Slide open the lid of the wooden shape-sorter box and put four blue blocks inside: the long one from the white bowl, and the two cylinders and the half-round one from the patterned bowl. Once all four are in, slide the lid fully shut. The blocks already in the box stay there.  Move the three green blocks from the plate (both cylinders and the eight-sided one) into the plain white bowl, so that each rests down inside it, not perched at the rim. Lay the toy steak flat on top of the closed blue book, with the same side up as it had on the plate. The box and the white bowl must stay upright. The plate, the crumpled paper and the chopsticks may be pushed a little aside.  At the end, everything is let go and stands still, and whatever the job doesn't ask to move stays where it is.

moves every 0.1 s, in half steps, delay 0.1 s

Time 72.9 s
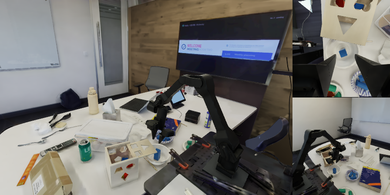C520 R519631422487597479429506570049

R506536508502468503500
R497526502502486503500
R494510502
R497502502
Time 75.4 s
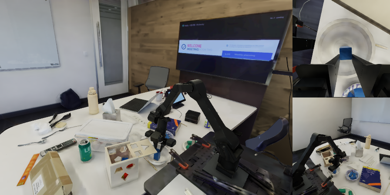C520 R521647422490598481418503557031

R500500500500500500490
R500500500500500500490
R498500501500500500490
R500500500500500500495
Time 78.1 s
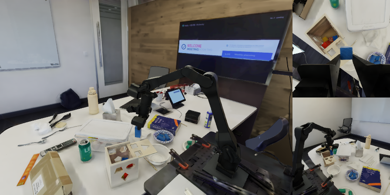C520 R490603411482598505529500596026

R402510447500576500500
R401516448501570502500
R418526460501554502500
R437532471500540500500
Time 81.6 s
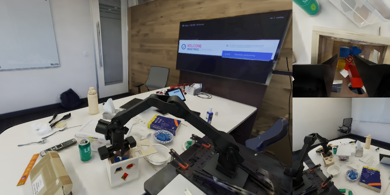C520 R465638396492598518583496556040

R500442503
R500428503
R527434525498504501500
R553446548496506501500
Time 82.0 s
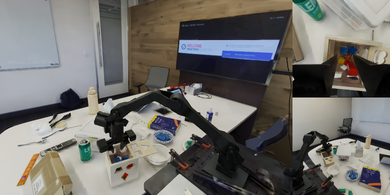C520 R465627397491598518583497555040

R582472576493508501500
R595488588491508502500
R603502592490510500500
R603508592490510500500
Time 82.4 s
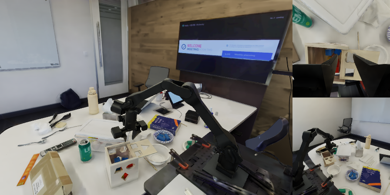C520 R481621412492599513587501550040

R601514591490510500500
R599518590488512501500
R599522590488512501500
R599524590488512501500
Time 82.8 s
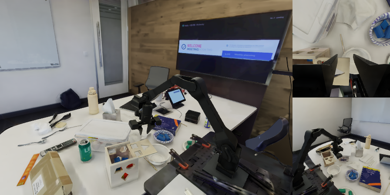C520 R501624431492599507591505542040

R599528590488512501500
R599530590490512503500
R597534592490510503500
R596536590488510501500
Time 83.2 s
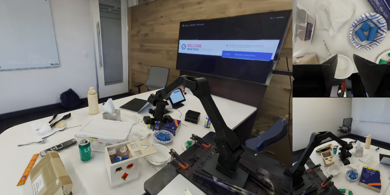C520 R523630451490599499594510532040

R591542587491510502500
R588546581493508501500
R568550564494506499500
R551548549496504501500
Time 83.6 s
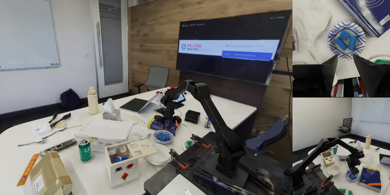C520 R540639467489599494596513526040

R523540523
R507532509
R498516501
R497508500
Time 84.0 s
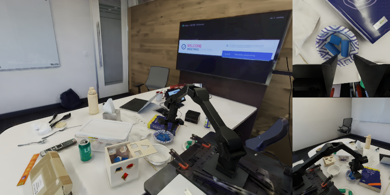C520 R543646470488599492596514525040

hold
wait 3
R501518504500504500500
R499536506
R497548502
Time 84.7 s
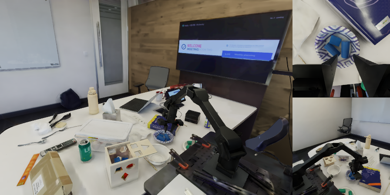C520 R542648470488599493596514524040

R496552501
R494544499
R494534499
R499518498500502500495
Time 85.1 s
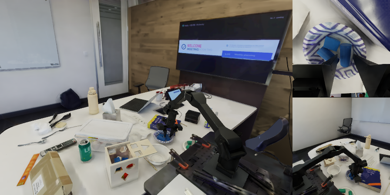C520 R542657470488599493596514524040

R500506500500500500495
R502502499497500500490
R500500500500500500490
R500500500500500500490
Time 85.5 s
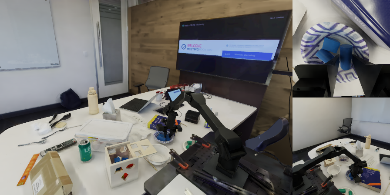C520 R542659470488599492596514523029

R500500500500500500490
R500500500500500500495
R502502499500500500490
R500500500500500500495
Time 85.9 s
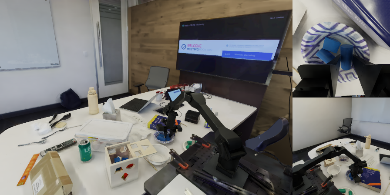C520 R541659470488599492596514523026

R500498500500500500495
R500500500500500500495
R502502499500500500505
hold
hold
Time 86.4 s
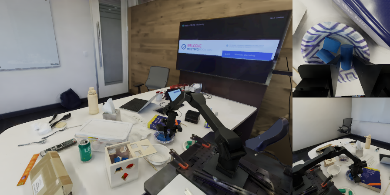C520 R542659470488599492596514523025

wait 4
R503482500
R504464502
R500436497
R495416491502498499500
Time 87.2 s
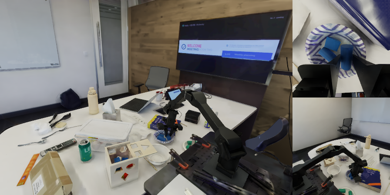C520 R542654470488599492596514523025

R465410462505496496500
R439412436506494495500
R417428417505494493500
R414440413505494493500
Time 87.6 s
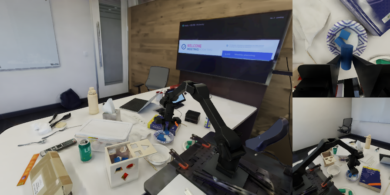C520 R534637461491599495596510527025

R410450411508494494500
R409456406508494494500
R407462407509494493500
R406466409508492491500
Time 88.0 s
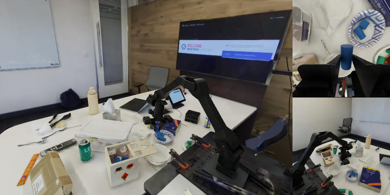C520 R516627443496600500595504532025

R404470407508492491500
R404470407508492494500
R406474406508494494500
R402478407508494494500
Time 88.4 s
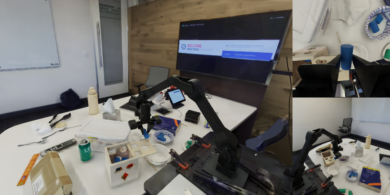C520 R498622425503600506593495537025

R406482409507496492500
R407484410506496495500
R422492426505496496500
R436496441
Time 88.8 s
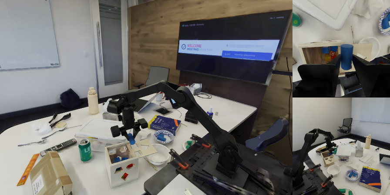C520 R479619407507599511591489540025

R459502464502498499500
R473504475
R490506490
R495502497
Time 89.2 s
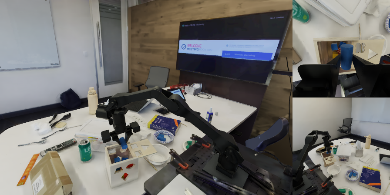C520 R472620400508599512590487542025

hold
hold
hold
hold
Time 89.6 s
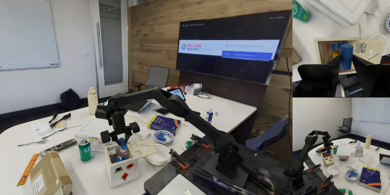C520 R471620399508599512590487542025

R502514499500500497500
R505530496
R505550496499500496500
R503562498498500494500
R502564499497500492500
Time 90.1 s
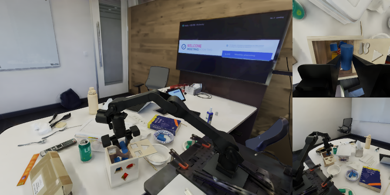C520 R473628399511599512590485542025

R502562499495500491500
R500544500
R500528500
R497514500501498502514
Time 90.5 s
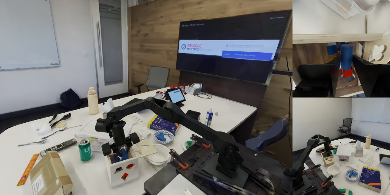C520 R473638399515598510589482542025

R497506500500500500515
R499500498500500500509
hold
hold
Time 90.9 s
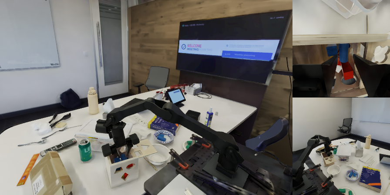C520 R473639399515598510589482542038

hold
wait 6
R500482500
R500466500
R498442501501500504500
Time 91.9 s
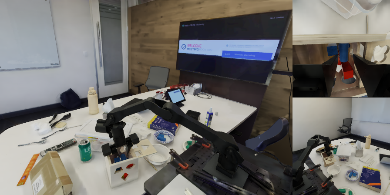C520 R473637399515598511589482542038

R501428502503498508500
R524436524500494503505
R544448547496490495505
R575474576493484495500
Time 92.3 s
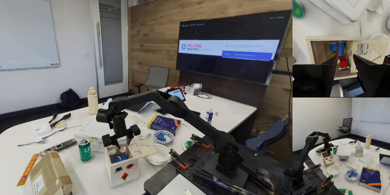C520 R474624402512599511588485544041

R589490591494480499500
R592508598494476502500
R592514595492474503500
R591522594492472503500
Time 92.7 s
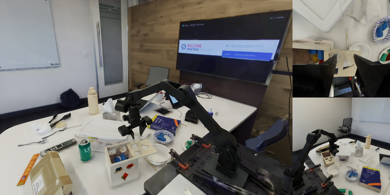C520 R492622420511599507581487557043

R591524594492472503500
R591530594492472503500
R590534592492472503500
R588538593492474503500
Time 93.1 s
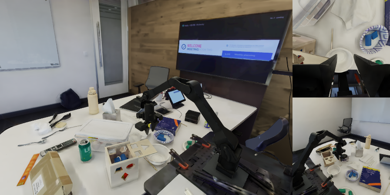C520 R510627439506600503569494572043

R589542591494474502500
R582548586494476502500
R580550582494478502500
R562552566496484501500
